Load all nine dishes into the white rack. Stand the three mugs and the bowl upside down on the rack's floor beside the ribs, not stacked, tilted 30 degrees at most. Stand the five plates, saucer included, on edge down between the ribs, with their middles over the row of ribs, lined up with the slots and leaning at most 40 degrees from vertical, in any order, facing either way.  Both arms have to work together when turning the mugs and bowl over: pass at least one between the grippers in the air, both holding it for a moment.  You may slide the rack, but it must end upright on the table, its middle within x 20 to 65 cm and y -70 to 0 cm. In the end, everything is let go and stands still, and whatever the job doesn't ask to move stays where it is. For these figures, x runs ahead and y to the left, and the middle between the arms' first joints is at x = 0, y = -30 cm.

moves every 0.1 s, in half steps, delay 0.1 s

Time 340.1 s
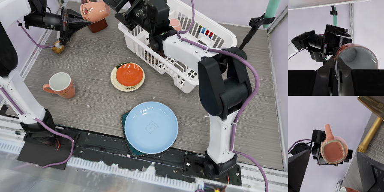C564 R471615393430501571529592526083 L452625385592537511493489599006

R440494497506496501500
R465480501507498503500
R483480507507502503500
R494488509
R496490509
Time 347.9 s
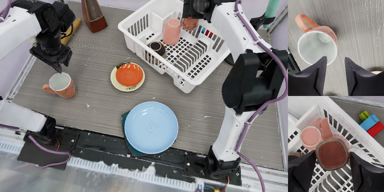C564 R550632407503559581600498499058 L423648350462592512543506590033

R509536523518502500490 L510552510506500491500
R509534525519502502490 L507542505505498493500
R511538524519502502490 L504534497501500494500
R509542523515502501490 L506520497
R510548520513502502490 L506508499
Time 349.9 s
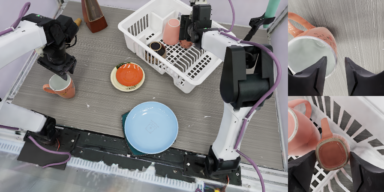C564 R553659407504557582600497497058 L425657349465593513543504590033

hold
hold
hold
R500498500500500500514 L498502500500500502468
R500498500500500500511 L498502500500500502468
R500498500500500500510 L498502500500500502479
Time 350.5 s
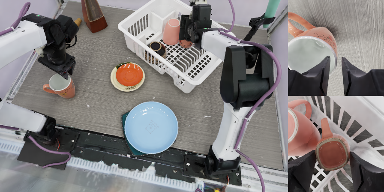C564 R553658408504556582600497497068 L425657349465593513543504590005

R501502496
R501504494
R501504494
R501506494
R501504494
R501504494
R501504494
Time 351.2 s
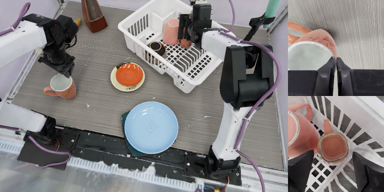C564 R553658408504556583600497497068 L425657349465593513543504590005

R501486485490500500500 L496474491494498501496
R502468477485500499500 L494446479490500502496
R497440476484500503500 L528414507509504484496
R492412481489500508500 L563384539530508466496
R463408458483506536500 L620366572561520437496
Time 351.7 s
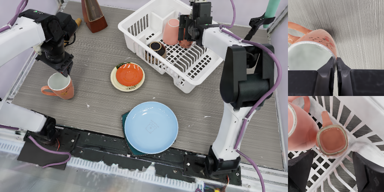C564 R553656405505564577600496497068 L425651350467593514543502590005

R438414435475510562500 L666354586583530414496
R409432400458518588500 L690342573591540401496
R392446377443524603500 L698328563593544394496
R384448366429530608500 L686322535584546398496
R381442360421532607500 L676316514578548399496
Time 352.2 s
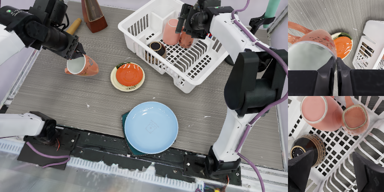C564 R540645392482576562593535485068 L450630358514582555547446570005

R379424363416532602500 L655312500571546406496
R375408362411530599500 L633310492566544412496
R373394372406524594500 L608322487556540424496
R372386378404520592500 L590334482550536431496
R377394394402514584500 L571362480540530443496
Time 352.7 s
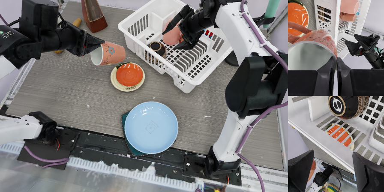C564 R522630373447578533559562448068 L468614356550555566533417545005

R386420406397508579500 L557384477533524453496
R406448429399506569500 L543398481527520462496
R424464444404506560500 L534402487526516466496
R441468459418506549500 L531402492526514468496
R447464468433504542500 L529402494525512471496
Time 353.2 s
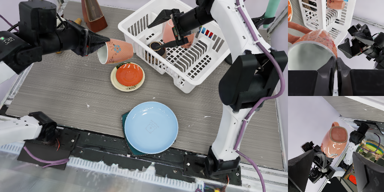C564 R507620363421562503534547419068 L472612354557549565529413541005

R454470474451502530500 L529404492525512471496
R459478478462500524500 L527406493525512471496
R468488484472500516500 L526408495525512473496
R475494489478498512500 L520414498524510475496
R482498491482498510500 L517430503521506482496
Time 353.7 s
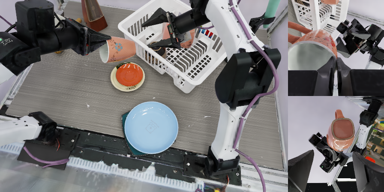C564 R503616361416554496528538412068 L473608353562544565525410537005

R486500491483498509500 L512446508516504487496
R486500493483498507500 L508460509513500491496
R486502493483498507500 L504476507509500494496
R486502493485498507500 L500492508
R491500494491498504500 L499504504
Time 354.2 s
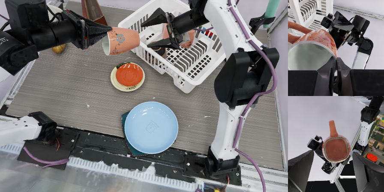C564 R501617360414551493528534410068 L476599353568533566518406528005

R495496495 L497510505
R500496498 L496512503
L496512503
L498512502
L498512502
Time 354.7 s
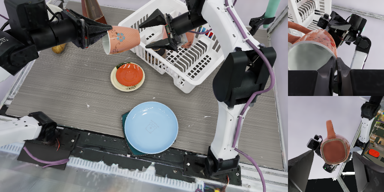C564 R500616359414550491528532409068 L476599353568532566518406528005

L498512500
L500512500
L500510500
L500510500
L498510502
R497500496496498499521 L498510502
R492496491489496498521 L500510500
R474490491491498498516 L500510500
R455486487496500499500 L500508500
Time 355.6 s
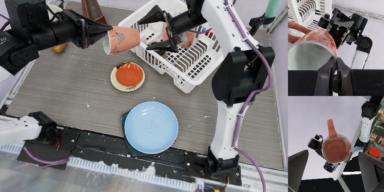C564 R500615360414550490528531409088 L476599353568533566518406528005

R443484479 L498506500
R442480477
R456478472504500499500
R469468467506500499500
R485468476508500498500
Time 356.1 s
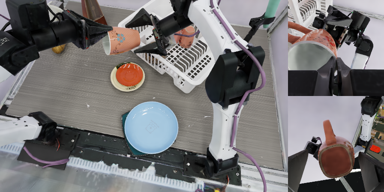C564 R489616356414549485531526408088 L476600353567533566518406529005

R497476482508502498500
R502482489508502498500
R504484491508502498500
R504484491508502498500
R504484491508502498500
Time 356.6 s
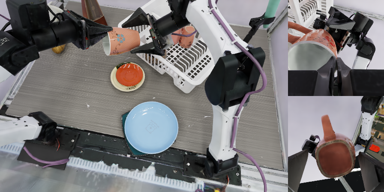C564 R488614355414549485531526409088 L476600353567534566518406529005

R504484491508502498500
R503488495506502499500
R502496498
R500506502
R498510502
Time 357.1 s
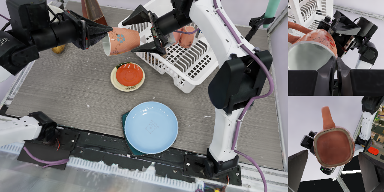C564 R489611354414550488530530409088 L476600353567534566519406529005

R498508502
R498506502
R498506502
R498506502
R498506500
R498506500
R498506502
R500504502498500498460
R500504500498500498460
R500504500498500498460
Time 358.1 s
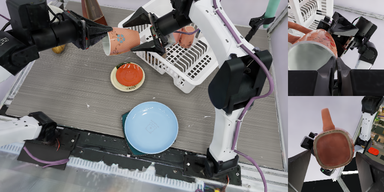C564 R489612354414550488530530409065 L476600353567534566518406529005

R498504502500500500460
R498502502500500500460
R500504502500500500460
R500502502
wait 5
L502500498500500500522
L502500498500500500522
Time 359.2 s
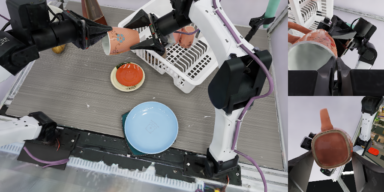C564 R488612354414550488530529409065 L475600353567534566519406529006

L500500500500500500520
R499490496 L500506500
R501488496 L500506500
R499488496 L500506500
R501488496 L500506500
R501488496 L500506500
R499488496 L500504500
R529500502508494500490 L476506480495504505500
R557512509515490501490 L452506463493510507500
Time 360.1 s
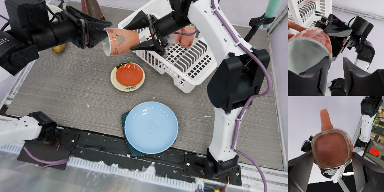C564 R488614354415551487531529409065 L475599353567533566518406528026

R576508532550488494490 L440530477497508517500
R585502559584488490490 L441556501501504526500
R581486572615484482490 L471614528502506540500
R574468573631480474490 L490666545496508552500
R578452576642476466490 L505700548499516559500
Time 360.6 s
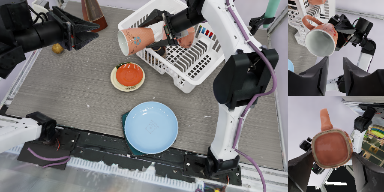C564 R503618363420559503539556427065 L467607353565538566528408526026

R585436579649476458490 L507698547508522560500
R600440584649472448490 L506686542524538559500
R614452594645470439490 L503672538536550558500
R619484597632464427490 L495660536530550549500
R615510600622460417490 L485656529520548541500
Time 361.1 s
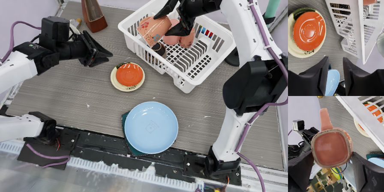C564 R519614375433564538565575489065 L469645360560560553563424515026

R601526596611454413490 L480632522510534529500
R590528594603450410490 L481614516502524522500
R575516589592452417490 L492588500497516515500
R564510589585454422490 L500572490492510512500
R551510582570462433490 L500548488493506507500
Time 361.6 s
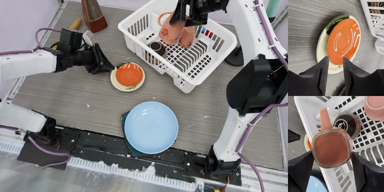C564 R532622386447567552585538536065 L467665363558568545573432507026

R541512575558468444490 L498532488495504505500
R528514560543478459490 L496522491
R518520548529486472490 L496520489497502505500
R510518539521494482490 L493520487497502505500
R507508533516498487490 L493522485495502505500
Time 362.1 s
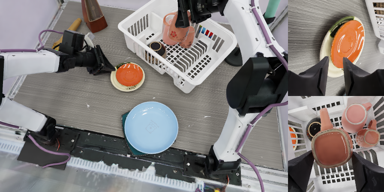C564 R538627391454568557582509556065 L467667363558568544574433507026

R505494536517498491490 L493520487495502505500
R503490536517500493490 L496514493
R505490536517500495490 L497508494
R505488534517500495490 L497506496
R504486532515500495490 L499504496
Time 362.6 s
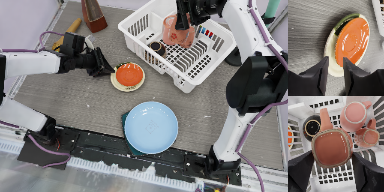C564 R538629393455568558582505558065 L466669362558570543575434507026

R503490524511502496490 L499502496
R501492516508502498490 L499502496
R500488508 L497502496
R498486502
R500488500
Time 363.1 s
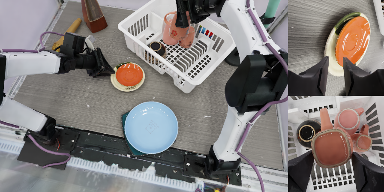C564 R538629396457566561582501557065 L466670362557570542575434507026

R499492496
R499492496
R499492496
R499492496
R499492496
R499492496
R499492496
R499492496
R499492496
R499494496
R496496501508496500490 L514496509505500495492
R495500505515492501490 L525494515510502490492
R497522505516494501490 L534504516509500492494
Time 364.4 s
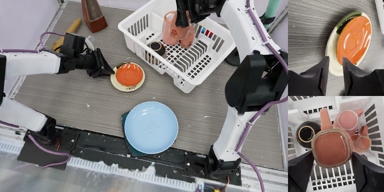C564 R538629396457565562582500557065 L466670361557570542575435507022

R496542503515494501490 L538516515507500493500
R498560500511496502490 L534528506499500496500
R498570502508496500490 L526534499496500499500
R499574504508496500490 L516522501
R501574504508496500490 L513510504
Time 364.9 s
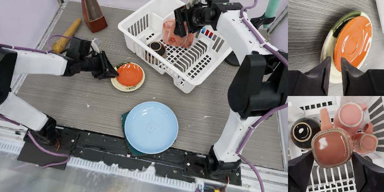C564 R538642394456564563582499558065 L471674361559569541575434505019

R501568504506496501490 L507504507
R503566504506496501490 L507504505
R505560503502496502490 L507504505
R506566501498496500490 L507504505
R506554501496496501490 L505504503
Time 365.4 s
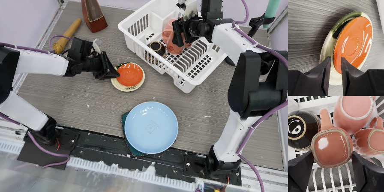C564 R538650394456564564582499558065 L472674362559569542575434505019

R504550499496496501490 L502502502
R504548499494496499490
R504548499494496499490
R506546499494496499490
R506546499494496499490
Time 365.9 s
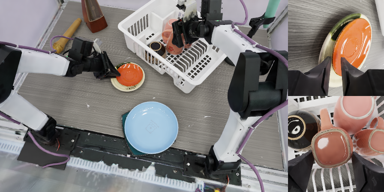C564 R538651394456563564581498558065 L472674362559569542574433505019

R504544497494496499490
R504534497
R501518496
R497502496
R497496496
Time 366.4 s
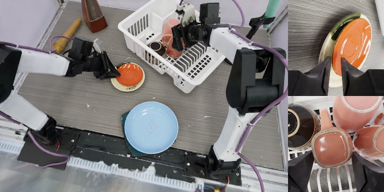C564 R539657394455565561580499559065 L472674362559569542574433505019

R497496496
R497496496
R497496496
R497496496
R499496496
R499498496
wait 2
R500498498500500500514 L500502500500500500482
R502498498500500500513 L500502500500500500482
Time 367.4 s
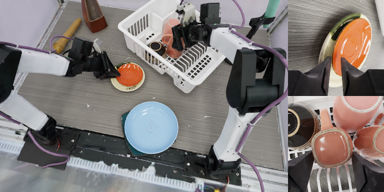C564 R539657394455565561580499560065 L472675362559569542574433505011

R502498498500502500512 L500500500500500500489
R504500497
R505502495
R507502496
R507502496
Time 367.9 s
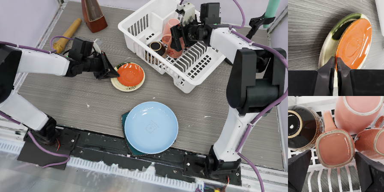C564 R538656394453563561579500561077 L472674362559569542574433506005

R508504498
R508506498
R506506497
R504506497
R503486483490500500500 L496490489494500503496
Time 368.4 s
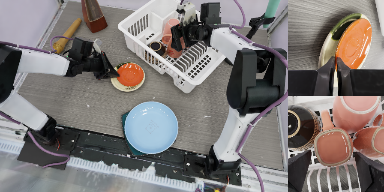C564 R539656394455564562581499559077 L472674362559569542574433506005

R502466471482500500500 L489480478489500506496
R500434471484498499500 L491460475489504506496
R499400486492498500500 L493442477493508505497
R481386467498494498500 L496414480511524502497
R463390438497492496500 L497390484528538497497
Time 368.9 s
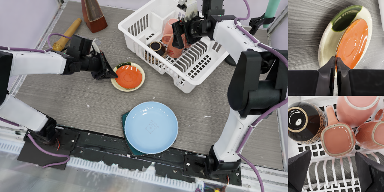C564 R539649391456568558581503559077 L471671359557573538576436508003

R441402397495490495500 L501366485553556488498
R422404375497490494500 L510348490573568477499
R418402365501492494500 L530338498591570468499
R426408364503494493500 L547334503605570463499
R434408372506494491500 L564334495608568458499
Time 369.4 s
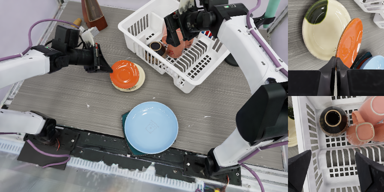C564 R526623370453566559576497564077 L470651356573556539568438462002

R440412379508492490500 L571340488610564458499
R449420388508488490500 L571342478604560459499
R457422396511488492500 L570338470602556460499
R467424417515488493500 L559340470592552461499
R470426430518490497500 L551348472587548465499
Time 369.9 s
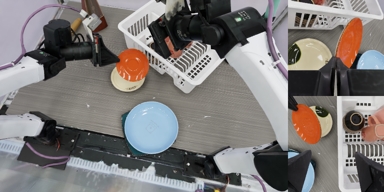C564 R514605347450562560569487571077 L481631354592522533539459417002

R472446450514490499500 L542366473573542469499
R473466467510490500500 L539378478566538473499
R479486488506494501500 L532394486553530477499
R486494501 L527408493541522482499
R489500508 L519424494531516484499
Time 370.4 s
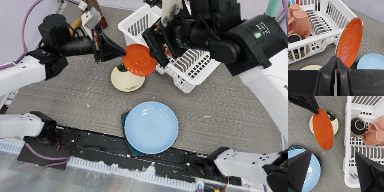C564 R511597338446557562565482574077 L486620351598507520520480404002

R490502510 L513434493526512487499
R490502510 L509440496522510488499
R490502510 L507442496520508488499
R490502510 L507442496520508488499
R490502510 L507442496518506488499
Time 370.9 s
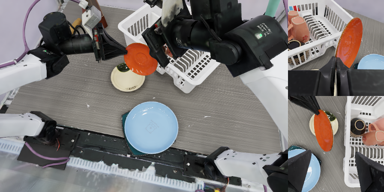C564 R511597338446557562565482573077 L487619351598505517518483403002

R490502510 L507446496518506488499
R491500508 L504462497513504491499
R495494505 L502480498507502495499
R498490502 L500492498
R500490502
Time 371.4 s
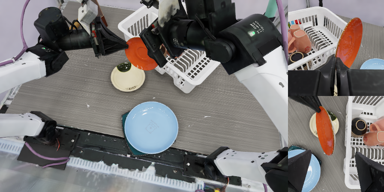C564 R510598339446558561565482574077 L488612351599498514514491401002

R500492500
R500494500
hold
hold
hold
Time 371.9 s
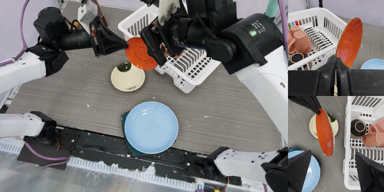C564 R510597340445557562565482574077 L488612351599498514514491401002

hold
L500504500
L500506500
L500506500
R502500498500500498460 L500506500
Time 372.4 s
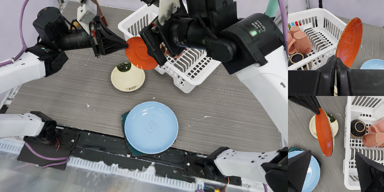C564 R510597340445557562565482574077 L488611351599498514514491401002

R502500498500500498460 L500506502
R502500498500500498467 L498506502
R502504500498500498495 L498504502
R502506498 L498504502
R502506498 L498504502
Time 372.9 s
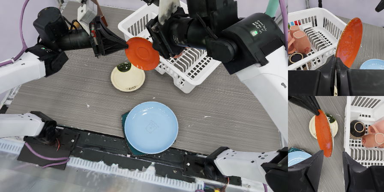C564 R510597340445556562565482574034 L488612350599498514513490401002

R502506498
R502506500
R500504508506506497500
R497504517511510496500
R491510518513510495500
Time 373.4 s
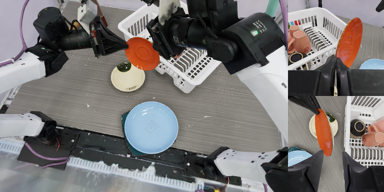C564 R510597340447557563566480573034 L488612350599498514514490401002

R485516519514508497500
R484530523510504498500
R483536528506502501500
R487540527504502501500
R491546524500502498500
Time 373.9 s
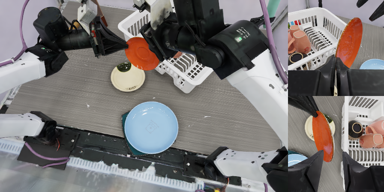C564 R507601341449556566566477571034 L488612350599498514514490401002

R494538520
R497526517
R498518513
R500514510
R500516510
